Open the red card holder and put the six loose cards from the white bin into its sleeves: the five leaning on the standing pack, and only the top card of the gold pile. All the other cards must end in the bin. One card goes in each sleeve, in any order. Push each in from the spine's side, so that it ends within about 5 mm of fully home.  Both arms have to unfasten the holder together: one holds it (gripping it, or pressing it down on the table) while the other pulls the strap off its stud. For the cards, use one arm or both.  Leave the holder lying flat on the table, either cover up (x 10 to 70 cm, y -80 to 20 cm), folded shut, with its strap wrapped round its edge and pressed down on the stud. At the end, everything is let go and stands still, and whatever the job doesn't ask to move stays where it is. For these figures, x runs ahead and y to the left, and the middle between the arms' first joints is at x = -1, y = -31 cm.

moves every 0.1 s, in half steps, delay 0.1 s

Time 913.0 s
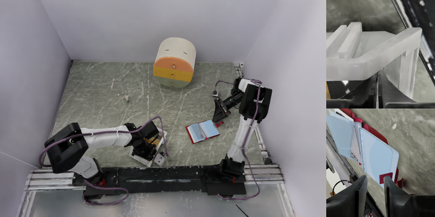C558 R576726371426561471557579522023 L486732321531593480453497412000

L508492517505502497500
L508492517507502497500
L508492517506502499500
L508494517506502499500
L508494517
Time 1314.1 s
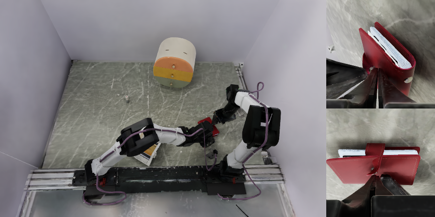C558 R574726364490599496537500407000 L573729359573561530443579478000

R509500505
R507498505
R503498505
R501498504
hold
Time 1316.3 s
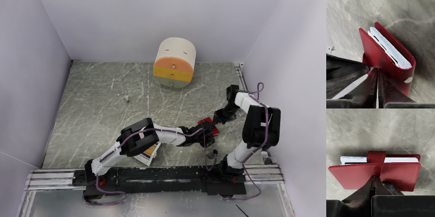C558 R575727365492600498536501407000 L573729359573561530443579478000

R493516495
R493516495
R493514495
R493514495
R493516495
R493514495
R493516495
R493514495
R493514495
R493514495
R493520495
R491524493
R491524493
R491524493
R491524493
R491524493
R491524493
R491524493
R491524493
R491524493
R491524493
R491524493
R491524493
R491524493
R491524493
R493508493
R493494493
R495476493498500498533
R499458494501500494533
R499460494501500494528
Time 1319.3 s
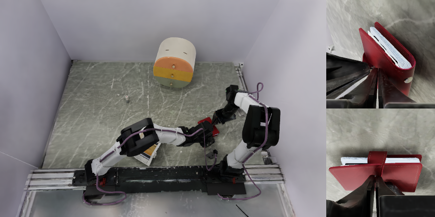C558 R574727365492600498536501407030 L573729359573561530443579478000

R507462495
R508464503
R507468507505500497500
R507468509507500497500
R507468509507500497500
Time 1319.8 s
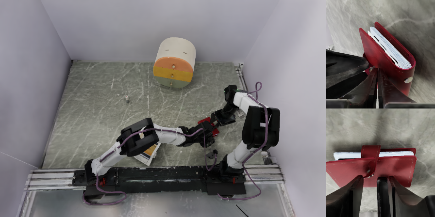C558 R574726363494600495536498407032 L573729359573561530443579478000

R505474509506500499500
R504484503
R502494498
hold
hold
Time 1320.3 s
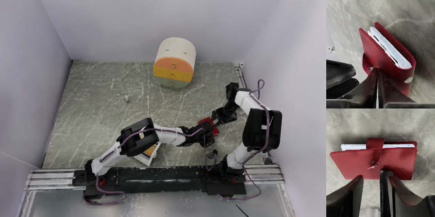C558 R575722364495600498536500407032 L573729359573561530443579478000

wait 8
R502512502503500496500
R504518503503500494500
R504524503503500492500
R506528499503500490500
R505528495501500492500
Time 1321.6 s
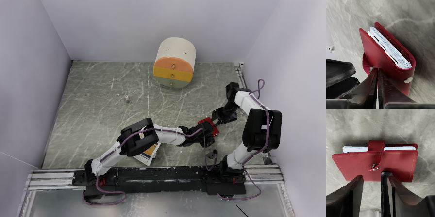C558 R575723365497600499537501407032 L573729359573561530443579478000

R503530492499502494500
R503528494
R501530492
R499526492
R499524490
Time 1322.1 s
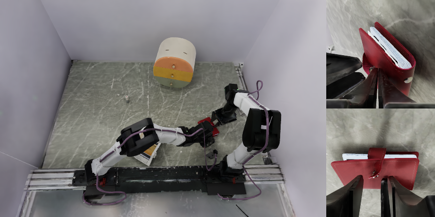C558 R576725366499600501537501407032 L573729359573561530443579478000

R499522490
R499522490
R500520488494502499500
R500520488494502499500
R500518488
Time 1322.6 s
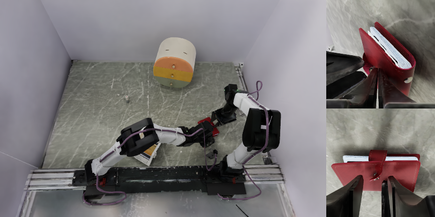C558 R576727365499600500537501407032 L573729359573561530443579478000

R499510494
R500504500
hold
hold
R500500502500500500495
R500500502500500500495
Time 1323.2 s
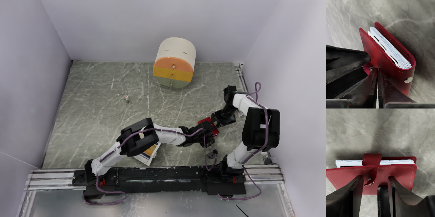C558 R576728364499600499536499407032 L573729359573561530443579478000

R500500502500500500495
R500500502502500500495
R500500502502500500495
R500500502502500500495
R500500502502500500495
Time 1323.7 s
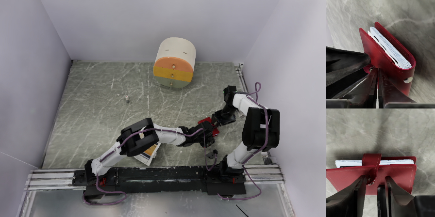C558 R576728364499600499536499407025 L573729359573561530443579478000

R500500502502500500495
R500500502502500500495
R500500502500500500508
hold
hold
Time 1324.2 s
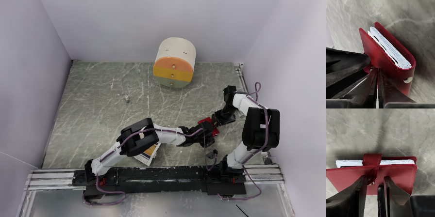C558 R576728364499600499536499407023 L573729359573561530443579478000

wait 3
R498500502
R497500504
R497500504
R497500506
R497500506
R497500506
R497500506
R497500506
R497500506
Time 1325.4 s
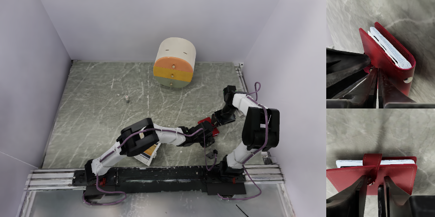C558 R576728364500600498536498407022 L573729359573561530443579478000

R497500504
R497500504502500500495
R497500504502500500495
R499500504502500500495
R500500502502500500508
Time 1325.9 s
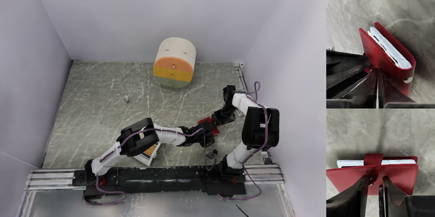C558 R576728365500600498536498407020 L573729359573561530443579478000

hold
R500498502
R499496504
R499494504
R499492504
R497492504
R499492504
R499492504
R499492504
R499492504
R497492504
R499492504
R499492504
R499492504
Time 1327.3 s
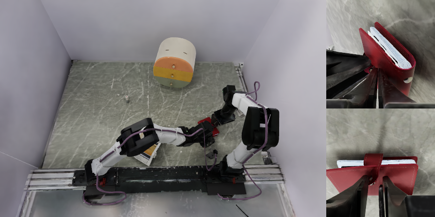C558 R576728365501600498537498407020 L573729359573561530443579478000

R497492504
R499492504
R499494504
R497494504
R500494502
R500496502
R500498502502500502515
R502500500502500500515
R502502498502500500511
R502510484
R503512478
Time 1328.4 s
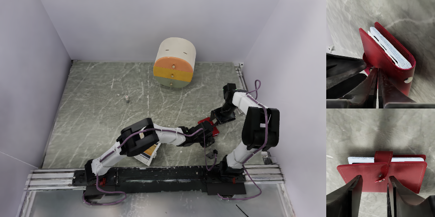C558 R575726368499600502536502407034 L573729359573561530443579478000

R503512478494500499500
R503512478494500499500
R501510478494498499500
R501508482
R501504490
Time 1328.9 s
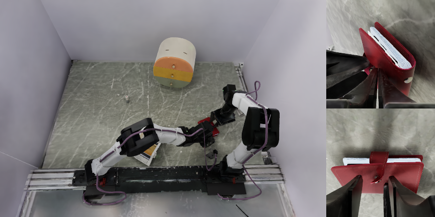C558 R575728365499600500536500407034 L573729359573561530443579478000

R503502494
hold
hold
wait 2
R502482498 L502480500
R502462498 L502458500
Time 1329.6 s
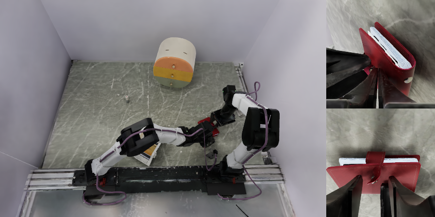C558 R575728365499600500536500407034 L573729359573561530443579478000

R513440506 L489430494
R524422514 L473404488
R542412518 L454386481498498500500
R551410513 L444368480498494498500
R538436501494500499500 L448366484492484499500
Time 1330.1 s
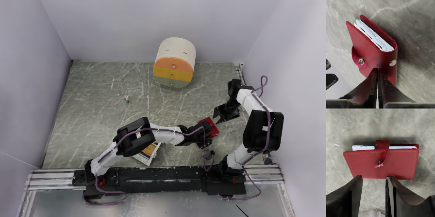C558 R580715369500600503536503407034 L564729355565572526433570474000

R519464493492498501500 L455364491490476499500
R504490484490498501500 L460364496490470501500
R502496486492498501500 L468358499492466499500
R503496494 L500346512502474484500
R504496499 L525342522512482471500
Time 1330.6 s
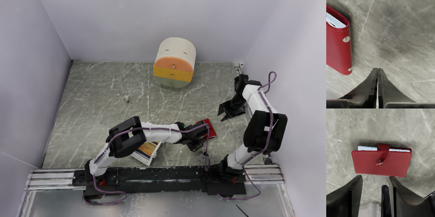C558 R582711368499600501537501407034 L547730349541589520424545454000

R504496503 L542348528518490462500
R503498505 L556352532522494459500
R503500505 L564350533525496455500
R502504500 L570348536525496453500
R502504500 L568352532523498453500
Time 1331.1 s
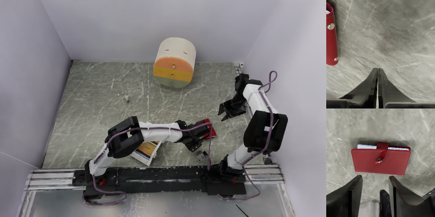C558 R582710368499600501537501407034 L545727349538590521425543450000

R502504500 L538372520511490467500
L501406504498482486500
L467446491485474506500
L440482479477472523500
L423500475471470532500
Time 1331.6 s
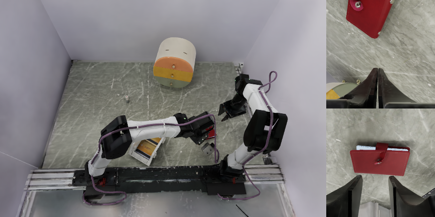C558 R582710368499600500537500407034 L547708351544586526434550444000

L417506472469468536500
L413512471466468538500
L413522469466468540500
L411534469463468543500
L410542469459466545500
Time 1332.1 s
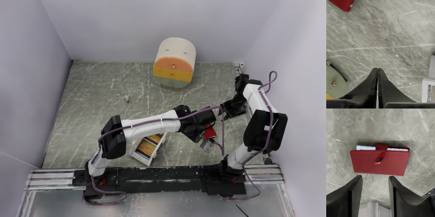C558 R582710368499600500537500407034 L534700345525595519439531427000

L411544471459466545500
L413542471459466545500
L431554476467474536500
L447568478474482527500
L466584483479490519500
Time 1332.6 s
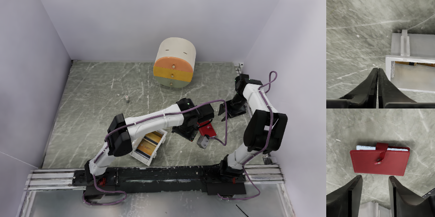C558 R582710368499600500537500407034 L522702342505600506450508414000

L478590487484494514500
L495580495489496506500
L504564501492496501500
L508558503494496499500
L506556503494498499500
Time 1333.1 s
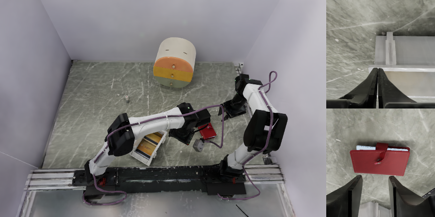C558 R582710368499600500537500407034 L518710340499600503451502413000

L502558500494498501500
L500556500492498501500
L502554502494498501500
L502554502494498501500
L500554500494498501500
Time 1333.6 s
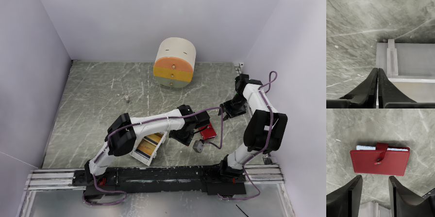C558 R582710368499600500537500407034 L519714340500600503451502413000

L498550500492498501500
L498544500492498503500
L498538500492498501500
L498536502493498503500
L498536500493498503500
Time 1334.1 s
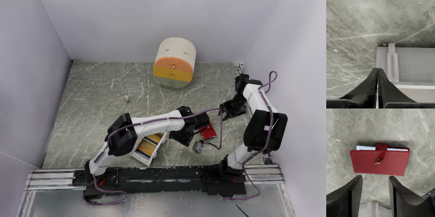C558 R582710368499600500537500407034 L519716340500600503451502413000

L496536501493498503500
L496534499493498503500
L496530499493500503500
L500520498
L502508498
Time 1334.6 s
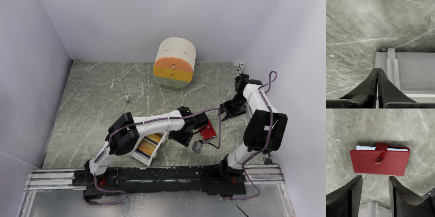C558 R582710368499600500537500407034 L518720340499600500452500412000

hold
hold
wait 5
L490498503
L479498505
L472498510
